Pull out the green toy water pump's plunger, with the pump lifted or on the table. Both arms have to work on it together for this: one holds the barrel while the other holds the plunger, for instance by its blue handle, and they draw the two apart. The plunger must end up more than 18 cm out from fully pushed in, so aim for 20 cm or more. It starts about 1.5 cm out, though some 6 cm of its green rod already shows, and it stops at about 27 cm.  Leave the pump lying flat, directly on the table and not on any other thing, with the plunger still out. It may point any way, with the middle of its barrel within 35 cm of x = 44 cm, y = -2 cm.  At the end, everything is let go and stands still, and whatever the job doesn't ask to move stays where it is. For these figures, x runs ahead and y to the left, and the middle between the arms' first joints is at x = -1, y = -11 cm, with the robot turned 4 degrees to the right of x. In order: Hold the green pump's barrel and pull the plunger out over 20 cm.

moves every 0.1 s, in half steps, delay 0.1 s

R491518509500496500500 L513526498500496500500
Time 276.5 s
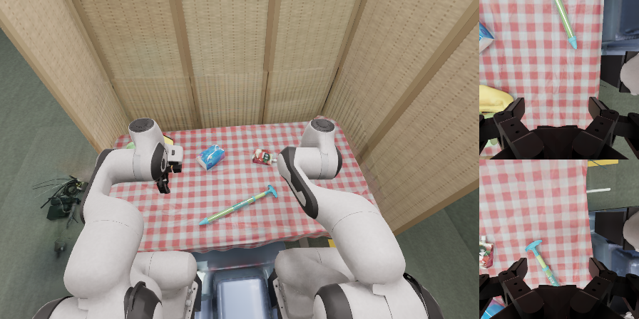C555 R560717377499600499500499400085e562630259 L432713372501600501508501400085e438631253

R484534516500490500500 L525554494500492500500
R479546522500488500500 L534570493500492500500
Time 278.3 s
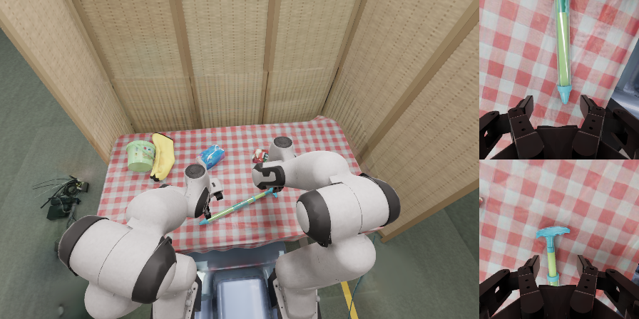C555 R539765397500600499543499410052e557624311 L464766365500600500544500410063e443623283

R492526513503494500500 L515524497
R494524509502494499500 L512522499500496500500
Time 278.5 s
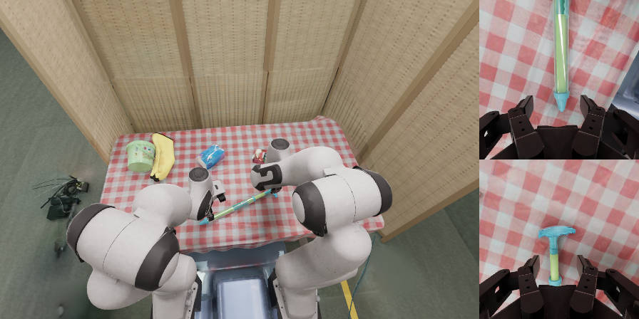C555 R538767398500600500545500411052e557625315 L466768364500600500545500411063e444623287

R493532507 L513528498
R493528507500496500500 L510524500500496500500
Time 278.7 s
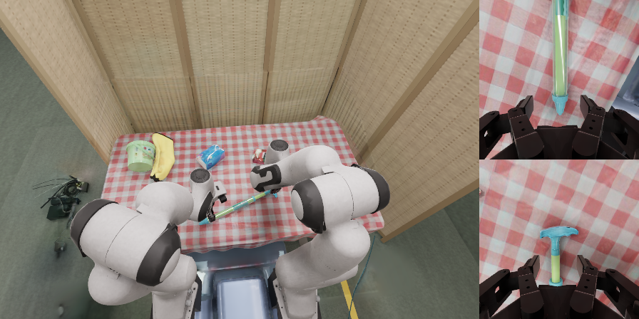C555 R538771398500600499546499411052e556626318 L467771364500600500546500411063e445623291

R494516509 L508514501
R496512505 L507512500
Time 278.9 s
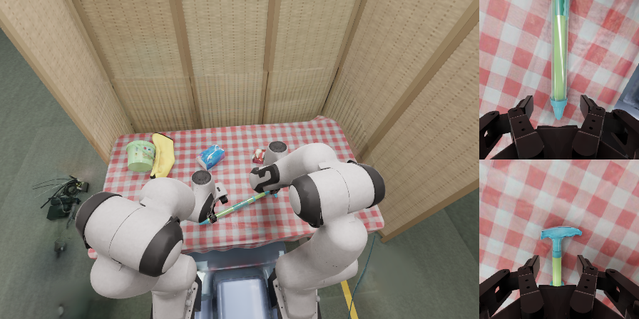C555 R537772399500600500548500412052e556627320 L468773364500600500548500412063e445623293

R496514505 L506512498
R496516505 L504514499
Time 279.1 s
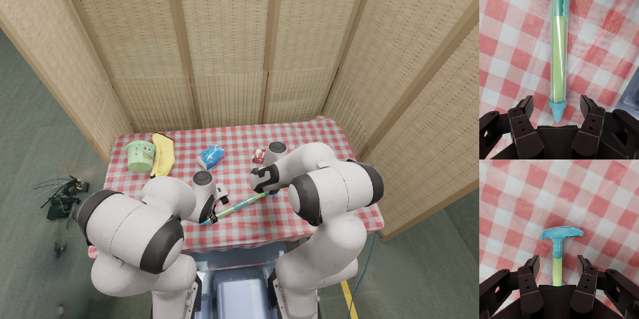C555 R537774399500600500548500412052e555627322 L468774364500600500548500412063e445623295

R496516505 L506512501
R496512505 L506512501
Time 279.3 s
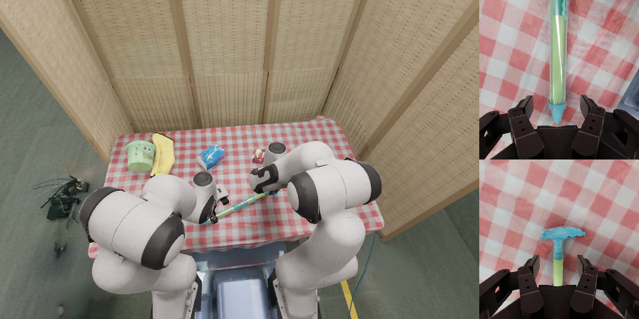C555 R537775399500600500548500412052e555628323 L469775364500600500548500412063e445623297

R498506504 L503506500
hold
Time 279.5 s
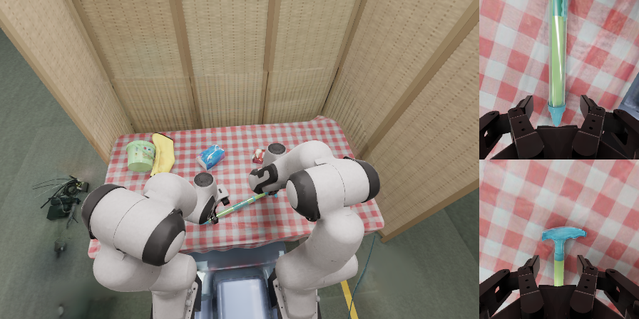C555 R537776400500600500548500412052e555628324 L469776364500600500548500412063e445623298

hold
hold
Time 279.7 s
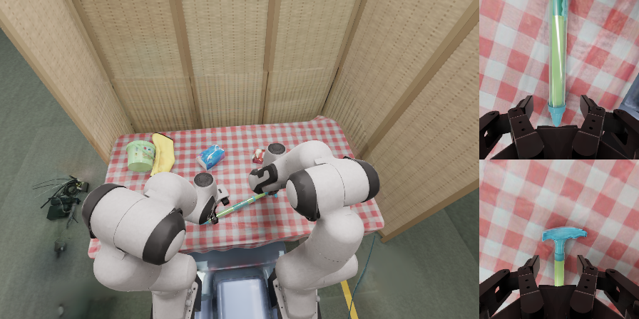C555 R537776400500600500548500412052e555628324 L469776364500600500548500412063e445623298

R500516500 L503516500
R502528499500502500500 L504528502500504500500
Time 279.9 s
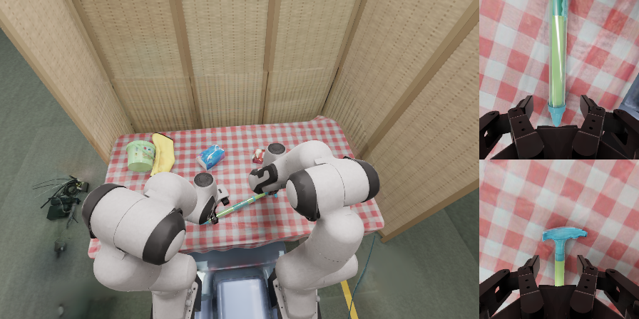C555 R537776400500600500548500412052e555629326 L469776364500600501548501412063e445624300

R503526500 L504526502
R502518503 L501518504
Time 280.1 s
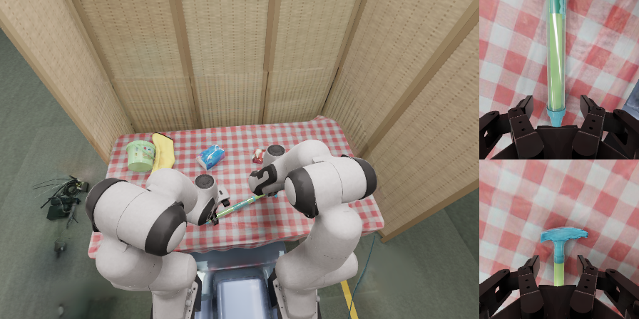C555 R537780399500600500547500412052e554630327 L469780364500600500546500411063e445624304

R502514503500502500500 L501514502
R500518500 L502518499
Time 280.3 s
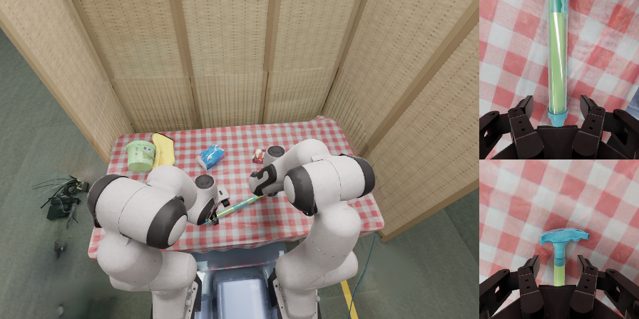C555 R537781400500600500546500411052e554631329 L469781364500600501546501411063e445625307

R501518502 L501518502
R501510502 L500510503
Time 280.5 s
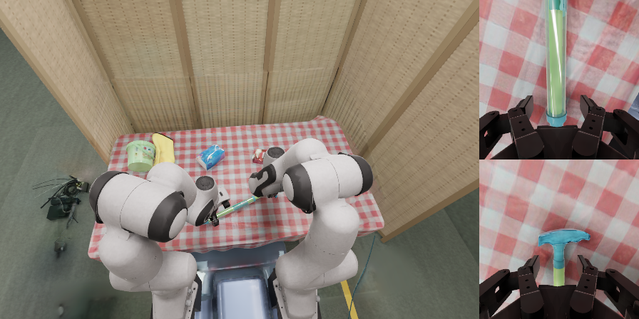C555 R537783399500600500546500411052e554631331 L469783364500600500546500411063e444625310

R503510500500502500487 L501512502500502500486
R503514500500502500487 L500514500499502498486
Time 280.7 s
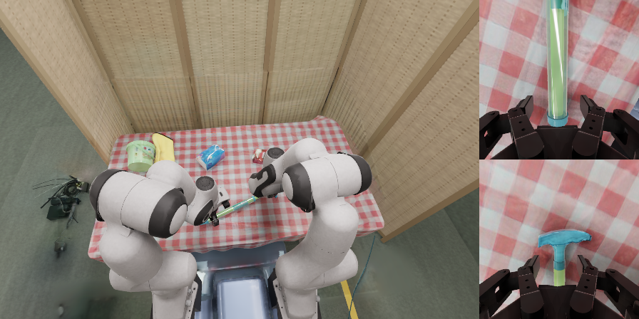C555 R537784399500600500546500411049e554632332 L469783364500600500545501411060e444626312

R501512502500500500489 L500512500499500498489
R501506502500500500460 L498506501500500500460
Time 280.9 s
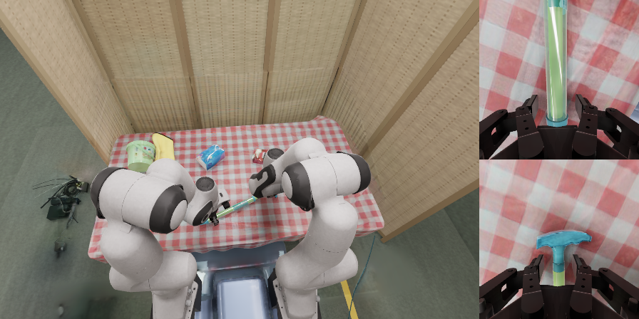C555 R537785399500600500545500411039e554632332 L469785364501600500545500411049e444626313

R501500502502500499461 L501502502500500500460
R500500500500500500461 L503502500500500500460
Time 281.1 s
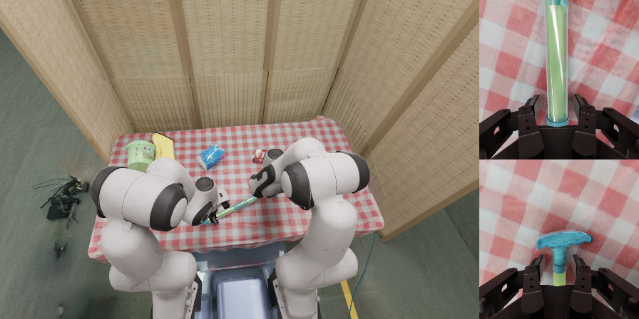C555 R537785400500600500545500411030e553633333 L469785364500600500545500411037e444626314

R500502500500500500469 L502502499500500500464
R502502499500500500479 L502502499500500500473
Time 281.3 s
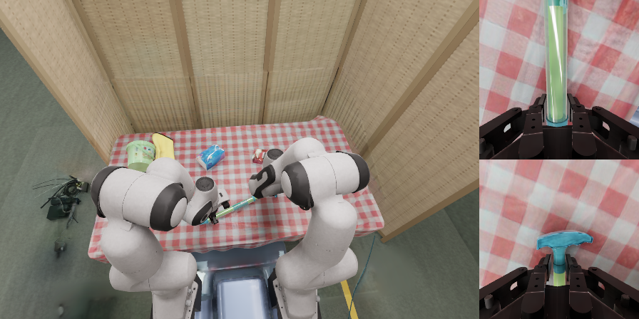C555 R537785400500600500545500411017e553633333 L469785364500600500545500411026e444626314

R500502500500500500483 L502502499500500500474
R500502500500500500483 L502502499500500500474
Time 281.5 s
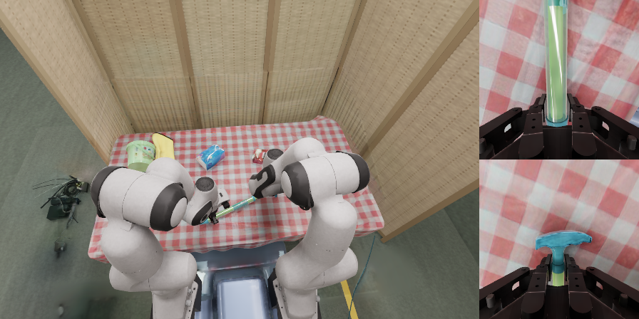C555 R537785400500600500545500411017e553633333 L469785364500600500545500411026e444626314

R500502500500500500483 L502502499500500500474
hold
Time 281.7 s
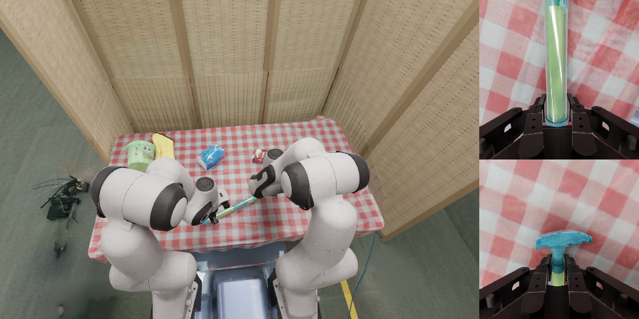C555 R537785400500600500545500411017e553633333 L469785364500600501545500411026e444626314

hold
hold
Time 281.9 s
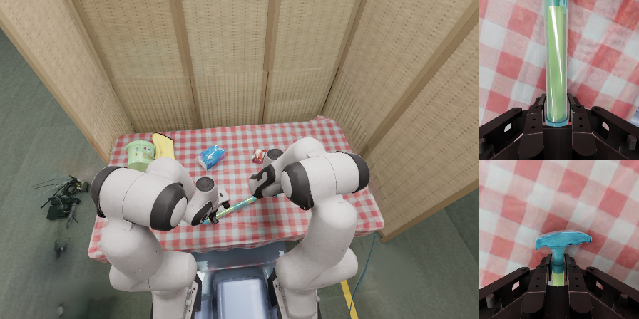C555 R537785400500600500546500411017e553633333 L469785364500600501545501411026e444626314

hold
R504484502 L500486497
R508468504 L500468497
R529462516 L496462498
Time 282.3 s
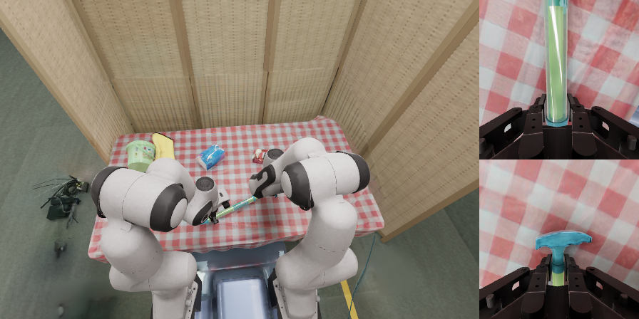C555 R538783400500600500546500411017e554632331 L470783364501600500546500411026e444625310

R547468525 L492470496
R565488532 L491490494
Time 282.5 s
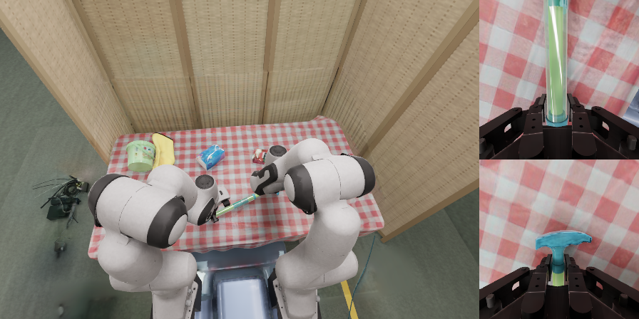C555 R542780402500600500545500411016e556631329 L470779364500600501545501411026e445624305

R564494535 L491498494
R559496534 L488498494
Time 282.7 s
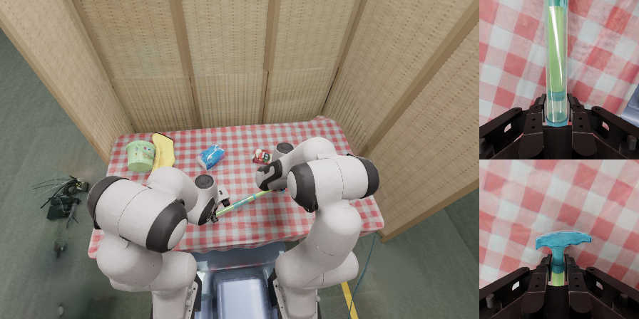C555 R549780405500600500545500411016e558631330 L469779364501600501545500411026e446624304

R560496536 L489498495
R562496535 L489498495
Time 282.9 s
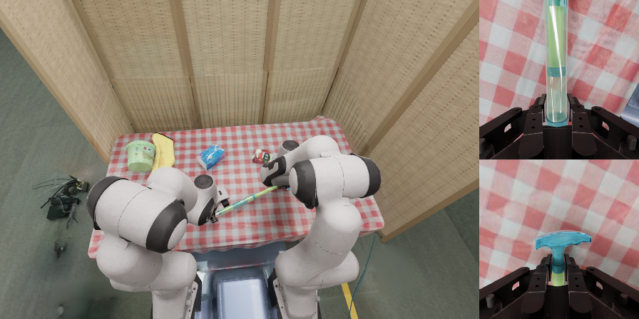C555 R556780408500600500545500411016e559632332 L469779364500600501545500411026e446624304

R562496535 L489498495
R562496535 L489498495
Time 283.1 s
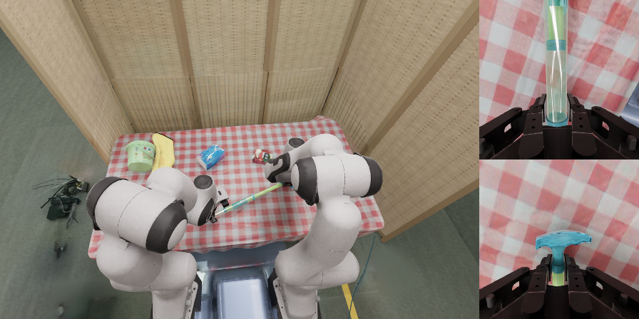C555 R562780412500600500545500411016e561633334 L468779363500600500545500411026e445624303

R560494536 L489496495
R559494534 L492496496
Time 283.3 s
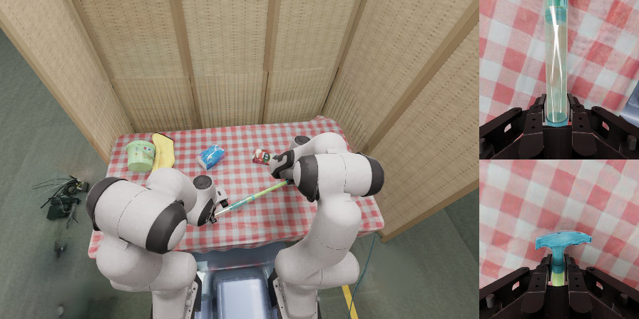C555 R569780415500600500545500411016e563634336 L468779363500600501545500411026e445624303

R535496522 L492496496
R527500517 L492500496
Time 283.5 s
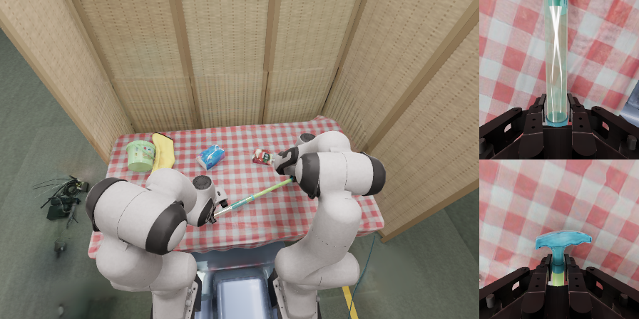C555 R574780418500600500545500411016e564635337 L468779363500600501545500411026e445624303

R526502519 L492504499
R536502523 L493504500
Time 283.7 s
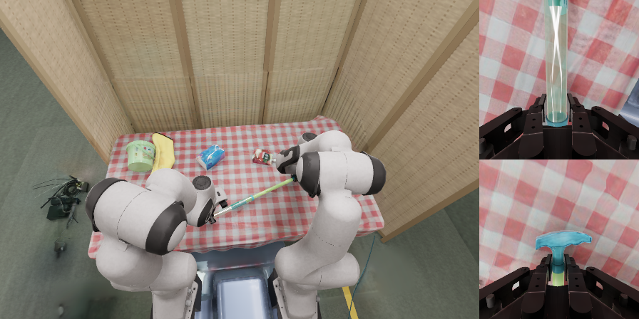C555 R576781419500600500546500411016e566636339 L467780362500600500546500411026e445624303

R526500516 L494504499
R513502511 L494506499
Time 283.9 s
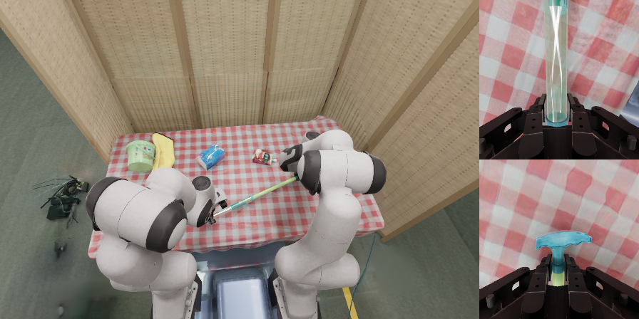C555 R579781421500600500545500411016e566637340 L467780362500600500545500411026e445624304

R509504509 L494508499
R513506511 L494512499
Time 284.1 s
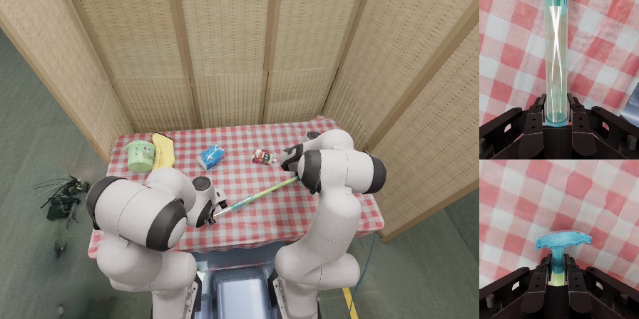C555 R580782421500600500546500411016e567637341 L467781362500600500545500411026e445624305

R514504510 L497510500
R506504508 L497510500
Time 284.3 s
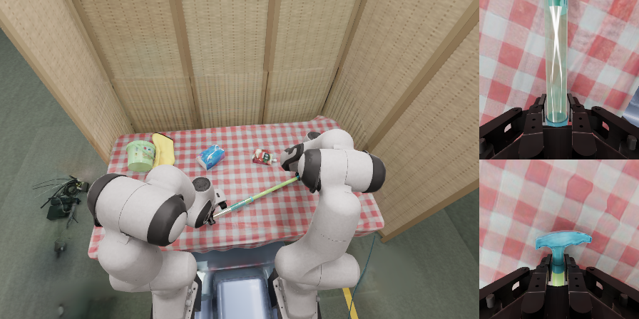C555 R581783422500600500546500411016e567638342 L467782362500600501545500411026e445625307

R501508504 L497510500
R500506503 L496510501
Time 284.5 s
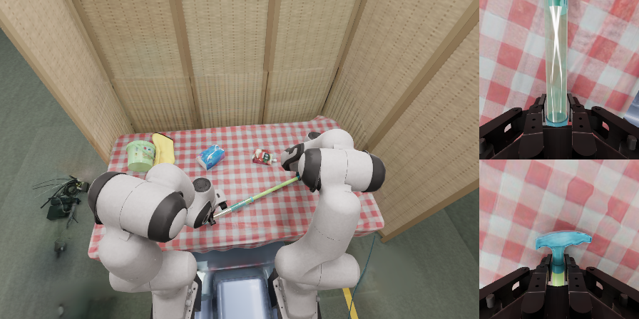C555 R582784422500600499546499411016e568639343 L467783362500600500546500411026e444625310

R499504506 L496506501
R499500506 L497506502
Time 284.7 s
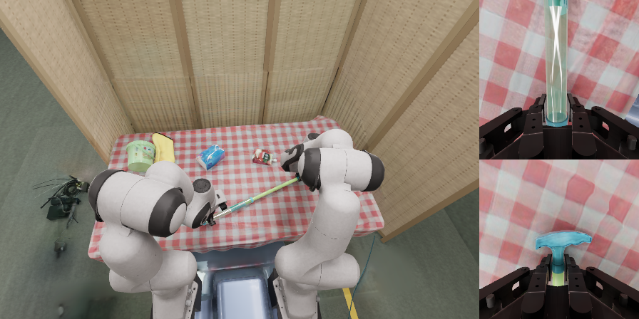C555 R582785422500600500546500411016e568639344 L467784362500600500545500411026e444626311

R499500506 L496504501
R501498504 L496500501
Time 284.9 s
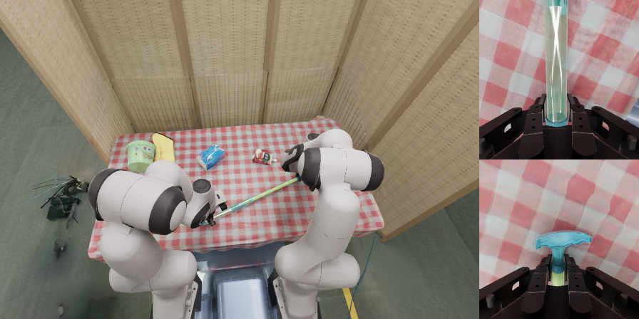C555 R582786422500600500546500411016e568639344 L467785362500600501545500411026e443626312

R500498503
R500498503
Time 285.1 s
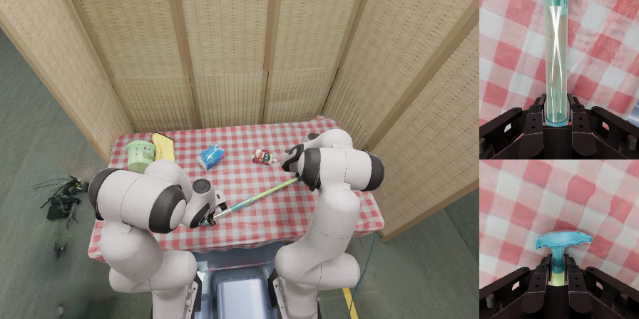C555 R582786422500600500546500411016e568639344 L467785362501600501545500411026e443626312

R500498503
R500498503
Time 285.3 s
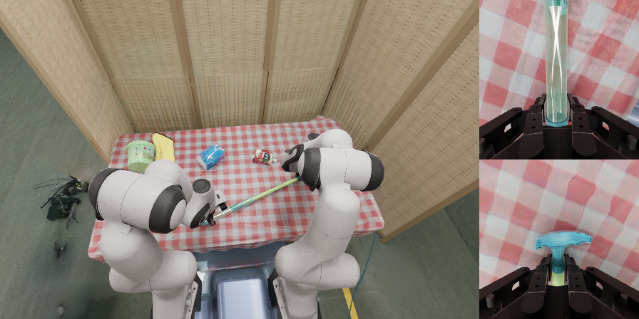C555 R582786422500600500546500411016e568639344 L467785362500600501545500411026e443626312

R500498503
R500496503
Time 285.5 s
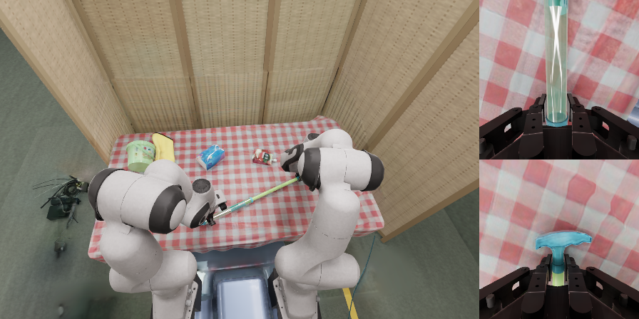C555 R581786422500600500546500411016e568640344 L466785362500600501545500411026e443626312

R501496502
hold
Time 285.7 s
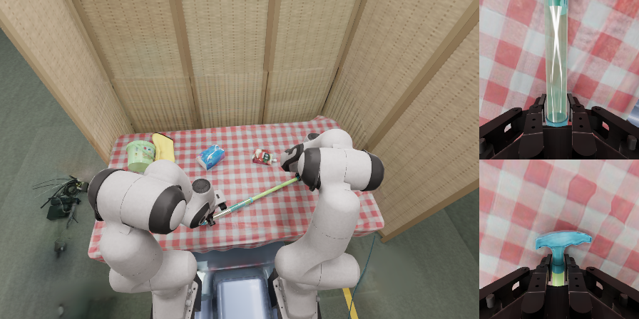C555 R581785422500600500546500411016e568639344 L466785362500600501546500411026e443626312

hold
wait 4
R500500500500500500514 L500500500500500500540
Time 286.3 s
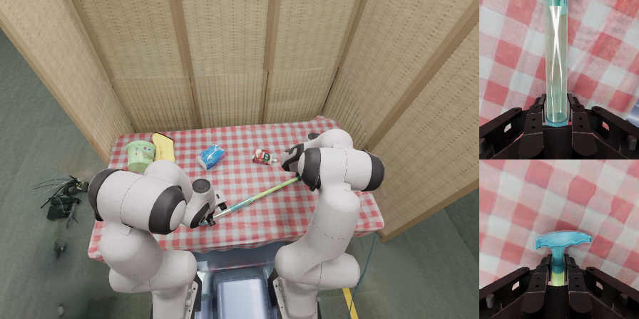C555 R582785422500600500546500411016e568639344 L466785362500600500546500411026e443626312

R500500500500500500512 L500500500500500500540
R496498498500500500514 L500498500500500500540
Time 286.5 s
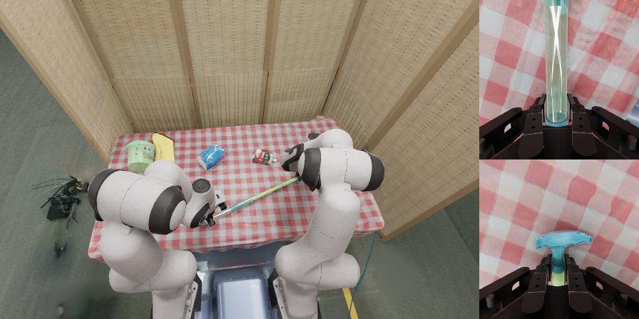C555 R582785423500600500545500411024e568639344 L466785361500600500545500411035e443626312

R494500495500498500507 L502496506502498499533
R490494493500498500505 L502490506500500500525
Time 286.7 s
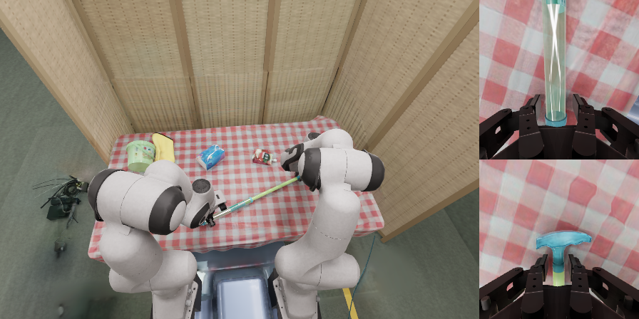C555 R581785422500600500545500411030e568639343 L466784362500600500545500411053e443626311

R490488493 L501486502500500500515
R490468493499500498512 L501464502500500500506
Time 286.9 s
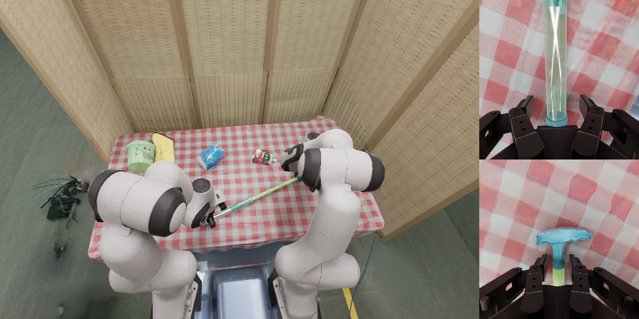C555 R580783422500600501546501411034e567638342 L466783362500600500545500411069e444625308

R491454491497500500508 L502450499
R497430492499500498524 L503428498
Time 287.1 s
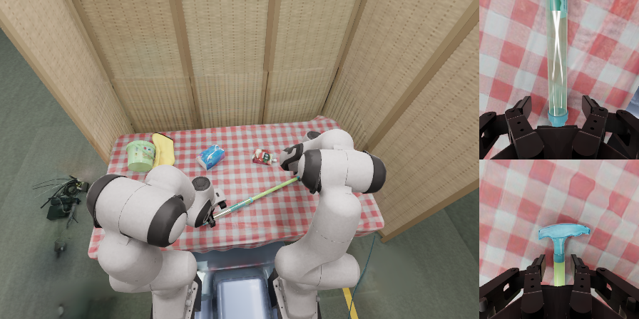C555 R579778422500600500545500411042e567636338 L466778363500600500545500411068e446624300

R500422493499500498517 L502420499
R500426493499498498523 L499422498
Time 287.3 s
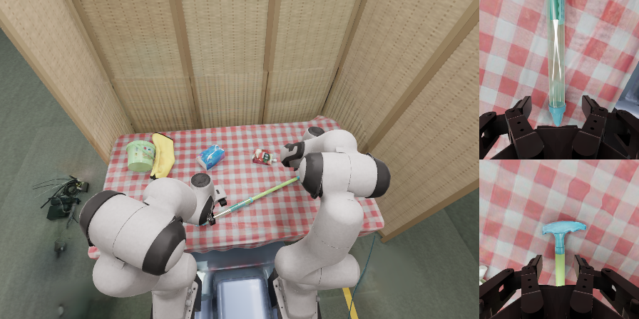C555 R579770422500600501545501411054e566632333 L466770363500600500545501411068e446623287

R499434496497498500514 L499430498
R502452496497500500506 L502448499
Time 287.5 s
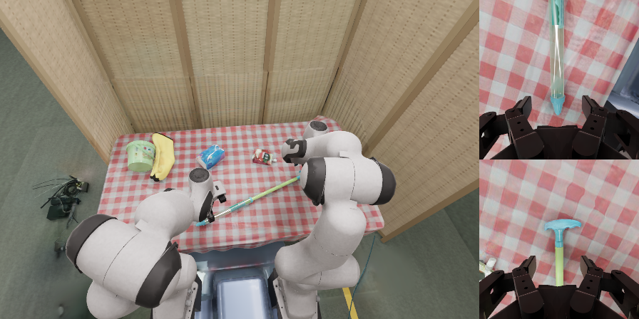C555 R579762421500600501545501411068e565630328 L466762362499600500545501411068e445624276

R502464496 L503458500
R500486497 L503480500
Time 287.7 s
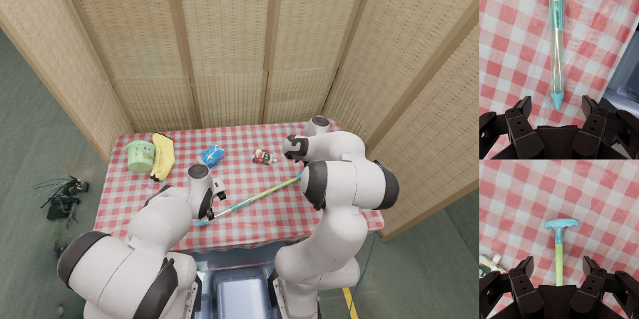C555 R579758421500600500545500411068e565629325 L466758362499600500545500411068e444625271

L503494500
R502506499
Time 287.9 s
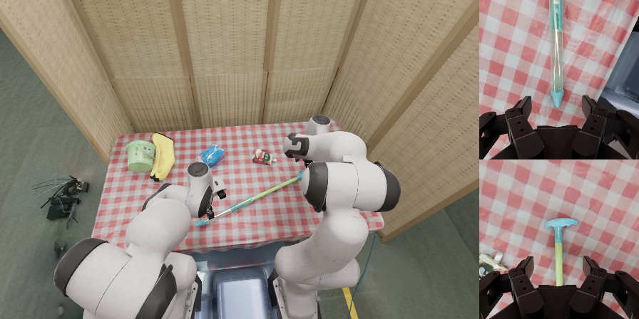C555 R579757421500600500545500411068e565628324 L466757362499600500545500411068e444626269

R502504499
hold
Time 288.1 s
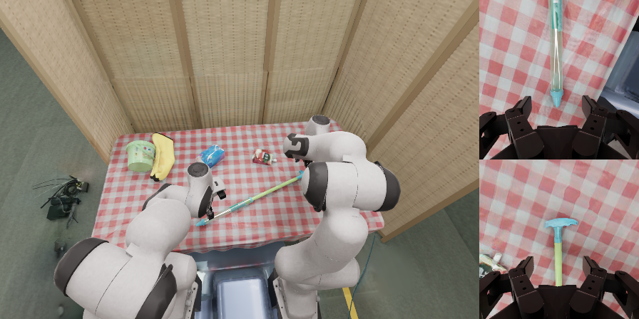C555 R579758421500600499545499411068e565628325 L466757362499600500545500411068e444625269

hold
hold
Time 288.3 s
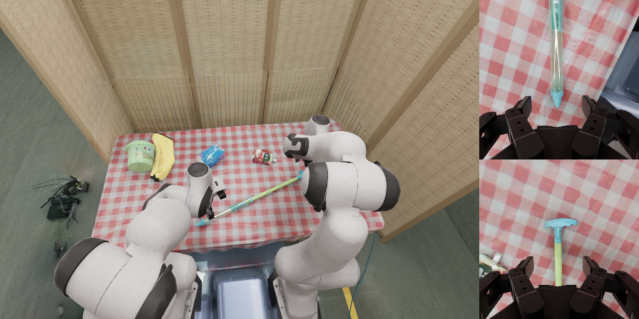C555 R579757421500600499545499411068e565628325 L466757362500600500545500411068e444625269

hold
hold
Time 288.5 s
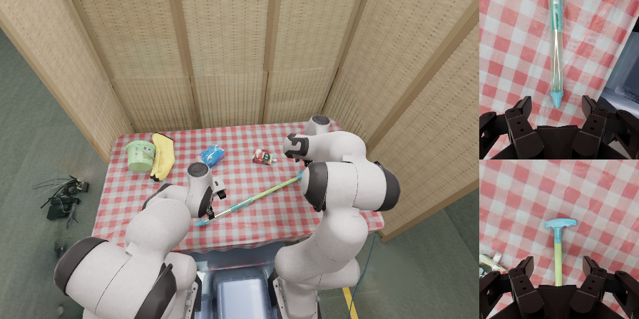C555 R579757421500600499545499411068e565628325 L466757362500600500545500411068e444625270

hold
hold
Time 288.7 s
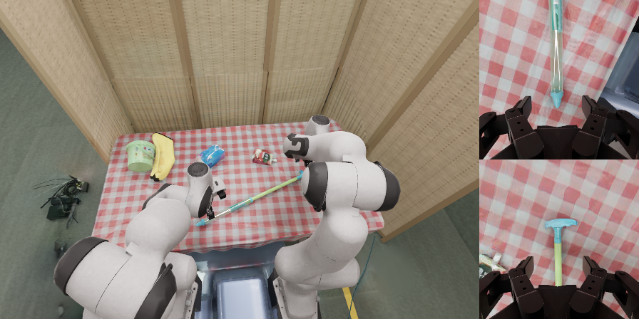C555 R579757421500600499545499411068e565628325 L466757362500600500545500411068e444625270

hold
hold
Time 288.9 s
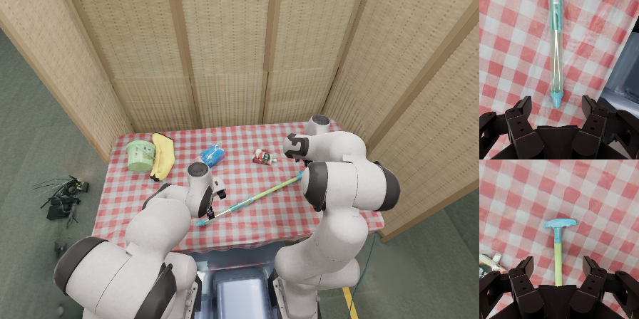C555 R579757421500600499545499411068e565628325 L466757362500600500545500411068e444625270

hold
hold
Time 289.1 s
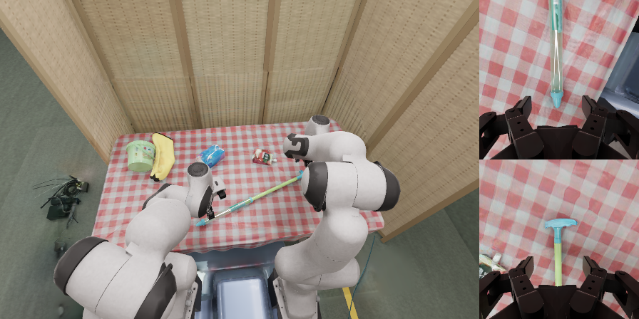C555 R579757421500600499545499411068e565628325 L466757362500600500545500411068e444625270

hold
hold
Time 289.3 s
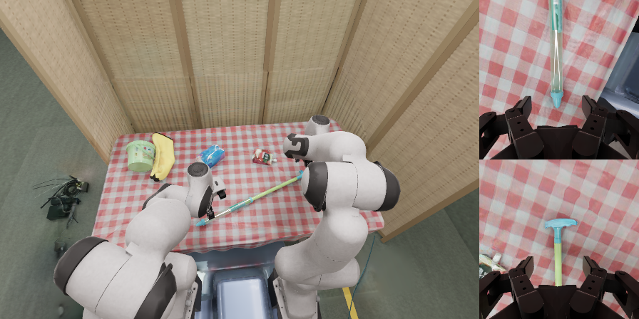C555 R579757421500600499545499411068e565628325 L466757362500600500545500411068e444625270

hold
hold
